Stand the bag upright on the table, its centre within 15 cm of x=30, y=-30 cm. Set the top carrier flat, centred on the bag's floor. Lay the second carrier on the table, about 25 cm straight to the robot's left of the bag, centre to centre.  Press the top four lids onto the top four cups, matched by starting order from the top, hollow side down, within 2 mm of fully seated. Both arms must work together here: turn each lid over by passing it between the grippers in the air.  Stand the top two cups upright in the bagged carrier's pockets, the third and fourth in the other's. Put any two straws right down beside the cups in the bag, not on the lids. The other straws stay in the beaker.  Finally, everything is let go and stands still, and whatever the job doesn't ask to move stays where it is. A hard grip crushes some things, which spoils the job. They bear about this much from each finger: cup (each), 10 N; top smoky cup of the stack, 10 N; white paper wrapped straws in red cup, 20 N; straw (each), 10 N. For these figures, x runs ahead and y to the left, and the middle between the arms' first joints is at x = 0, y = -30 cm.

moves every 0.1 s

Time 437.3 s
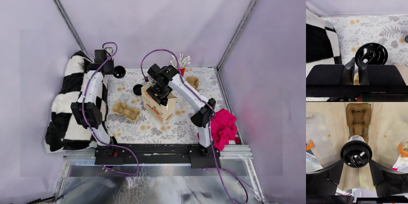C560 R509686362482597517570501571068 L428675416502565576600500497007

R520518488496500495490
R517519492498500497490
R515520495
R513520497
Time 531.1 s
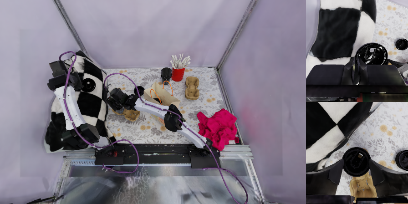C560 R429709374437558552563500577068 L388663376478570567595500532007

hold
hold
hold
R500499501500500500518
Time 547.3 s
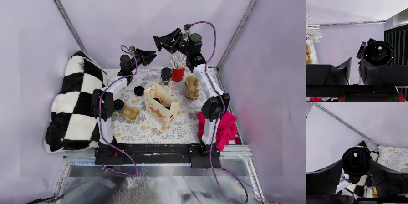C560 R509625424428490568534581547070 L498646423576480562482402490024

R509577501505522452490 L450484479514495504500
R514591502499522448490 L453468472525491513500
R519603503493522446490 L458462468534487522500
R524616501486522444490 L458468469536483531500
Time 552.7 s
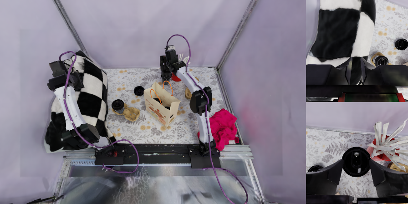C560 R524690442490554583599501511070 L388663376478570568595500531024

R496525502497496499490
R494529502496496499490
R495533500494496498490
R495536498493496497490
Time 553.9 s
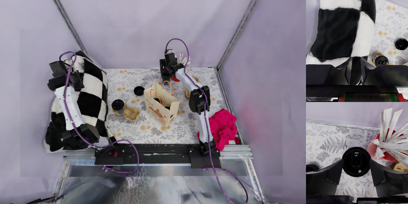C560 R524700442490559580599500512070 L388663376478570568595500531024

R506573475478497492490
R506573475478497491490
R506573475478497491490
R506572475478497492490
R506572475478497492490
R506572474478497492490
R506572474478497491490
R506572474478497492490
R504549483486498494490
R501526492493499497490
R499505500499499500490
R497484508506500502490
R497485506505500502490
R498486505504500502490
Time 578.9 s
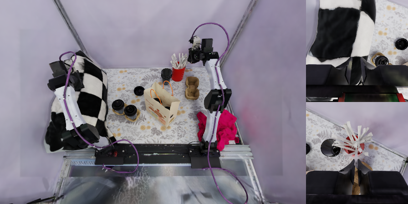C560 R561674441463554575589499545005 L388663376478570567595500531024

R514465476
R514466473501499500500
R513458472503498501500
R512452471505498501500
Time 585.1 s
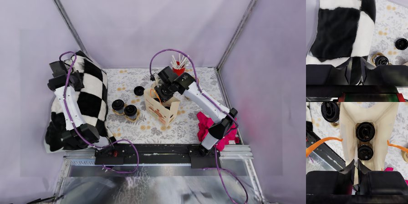C560 R508676356457585529570511570005 L388663376478570567595500531024

R498499501503500503500
R500498500502500502500
R501497499
R502497498
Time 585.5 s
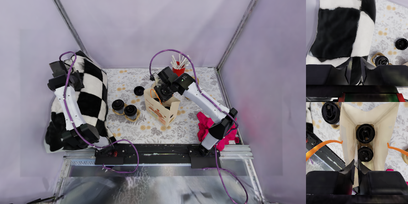C560 R507677357456585530570511571005 L388663376478570567595500531024

R502497498
R502497498
R502497498
R502498498
hold
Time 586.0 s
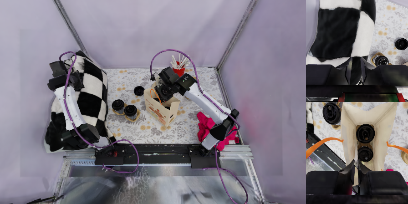C560 R508676357455584531570511571005 L388663376478570567595500531024

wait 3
R499502501
R498504502499500499500
R496507504497499498500
R493510507496499496500
R491514509495499495500
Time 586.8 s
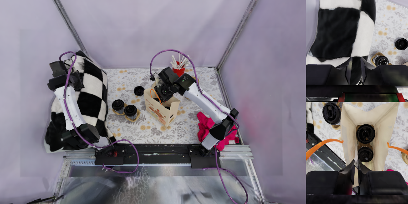C560 R507677358456584530570512571005 L388663376478570567595500531024

R491516509494499494500
R494518506494499494500
R496517505495499494500
R496518504495498495500
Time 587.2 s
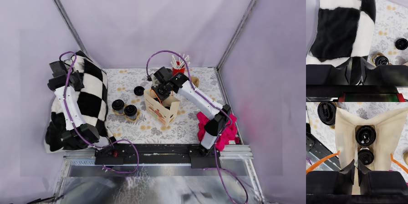C560 R504682360459587526570512570005 L388663376478570567595500531024

R495518505495498495500
R494518505495498495500
R494519506496498495500
R494517506496498495500
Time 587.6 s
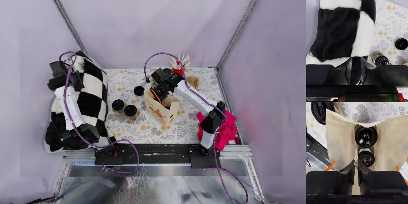C560 R503688361463590522571512570005 L388663376478570567595500531024

R495515506497498496500
R495511505498498497500
R496508504498498497500
R497505503499498498500
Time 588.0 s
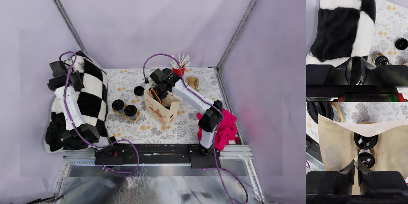C560 R502691362464591521571512570005 L388663376478570567595500531024

R498505502499498498500
R499505501499498498500
R499505501498498498500
R499505501498498498500
R499505501499498498500
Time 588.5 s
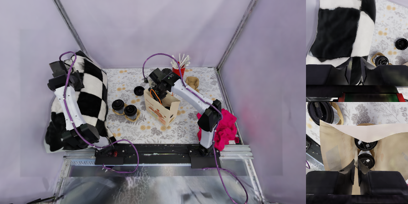C560 R501691363464591521570512570005 L388663376478570567595500531024

R501505499498498497500
R503504498498499497500
R503504497498499497500
R504504496
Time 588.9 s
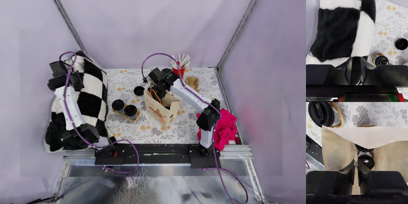C560 R500691364463591521569512571005 L388663376478570567595500531024

R505504496
R505504496
R505503496
R504503497
R504503497
R503503497
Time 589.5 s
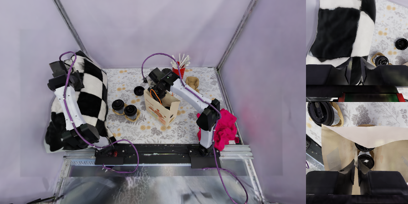C560 R501691364464591520569512571005 L388663376478570567595500531024

R502503497
R500503500
R497503503
R491503509499501499516
R485503515499501500516
R487501513500501500512
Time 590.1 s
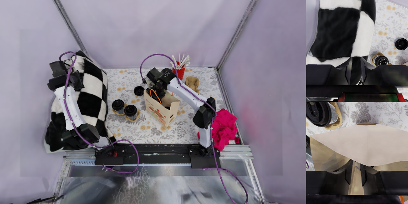C560 R500695365469594515570512571020 L388663376478570567595500531024

R488492513503501503500
R495477505505501505500
R499467502506501506500
R505456496507501506500
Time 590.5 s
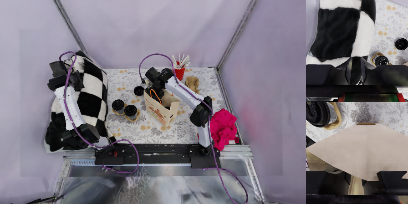C560 R500694365470595513570512570020 L388663376478570567595500531024

R510446490507501507500
R517436485513501509500
R524428482520501512500
R528424480528502515500
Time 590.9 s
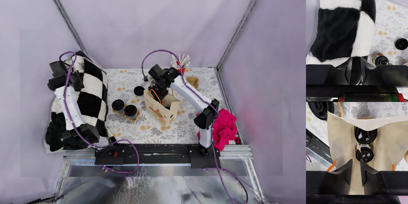C560 R506683359468593518570510571020 L388663376478570567595500531024

R530427481532502517500
R518425491532502519500
R507423502531502521500
R499419511529503523500
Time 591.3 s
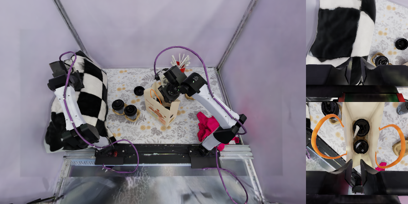C560 R515665352458582538570502572020 L388663376478570567595500531024

R496416513527502524500
R495416511526502524500
R497417509526502524500
R498426506524502522500
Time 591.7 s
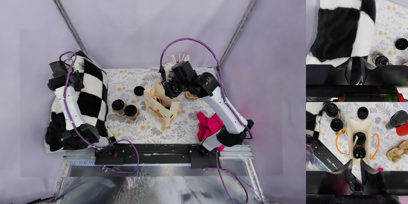C560 R515650353448569550569501572020 L388663376478570567595500531024

R499433507522502521500
R499435508521502521500
R499435508521502521500
R506449523518507517500
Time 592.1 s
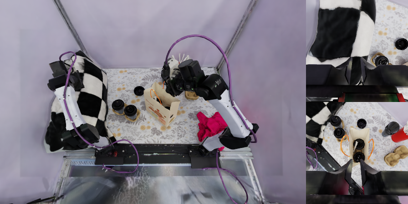C560 R515642353442560556570500572020 L388663376478570567595500531024

R514463540515513513500
R525483561510520509500
R529500574506523505500
R530516582504524502508
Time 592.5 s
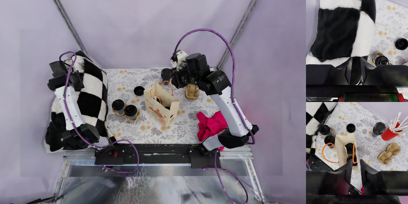C560 R525643368453558566582500558020 L388663376478570567595500531024

R530524586502523501508
R531523585504522502507
R533518586507520503500
R535516586509519504500
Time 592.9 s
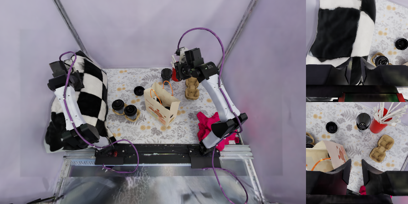C560 R535657387470567568591500541027 L388663376478570567595500531024

R535516586510517504500
R536517587512516504500
R536516588514514504500
R530509579516511504500
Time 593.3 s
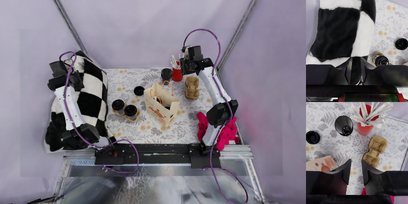C560 R549675412484571569597500523027 L388663376478570567595500531024

R523501571517508504500
R510486553518504504500
R501475541519502504500
R496464530519501504500
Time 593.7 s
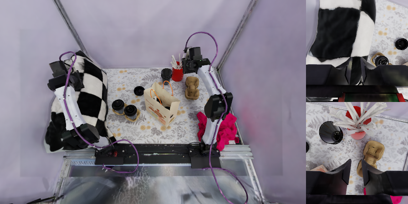C560 R554684422487570570598500518027 L388663376478570567595500531024

R496460524518500504500
R497462521516501503500
R497464519516501503500
R497465518515500503500
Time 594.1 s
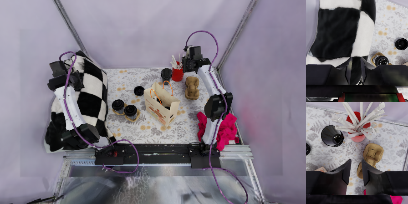C560 R554682424487568572598500518027 L388663376478570567595500531024

R498468517514501503500
R498469516513501503500
R498472513512500502500
R499478510509500502500
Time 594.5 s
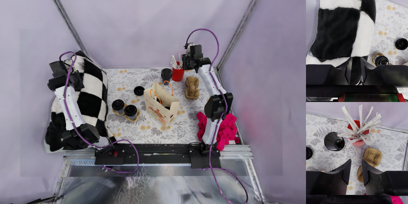C560 R553678427486562577598499518027 L388663376478570567595500531024

R499485506506500501500
R500489502504500501500
R500492500
R501495498
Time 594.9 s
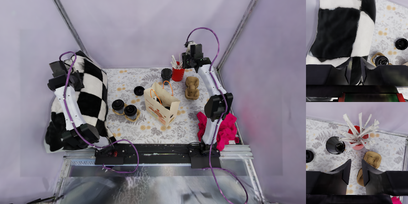C560 R553676429486559579598499518027 L388663376478570567595500531024

R501496497
R501498497
R501500497
R501502498
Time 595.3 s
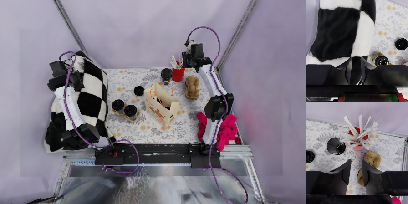C560 R553674429486558580598499518027 L388663376478570567595500531024

R501504498
R500505499
R500505499
R500505499
R500505499
R500505499
R500505499
R500505499
R504510500499498500500
R508515501499495500500
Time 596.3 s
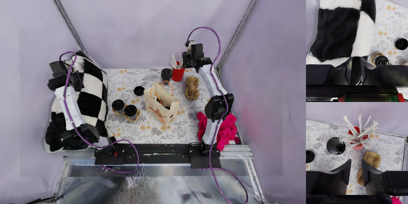C560 R554675428485559579598500518027 L388663376478570567595500531024

R518527505501489500500
R526530510505483500500
R529532513508477501500
R528530516510473501500
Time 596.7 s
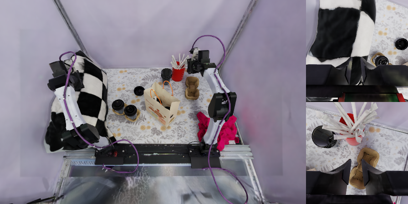C560 R565689428476562575596503528027 L388663376478570567595500531024

R512522521511476501500
R496521526510480500500
R484527527507486500500
R478532525503489500500
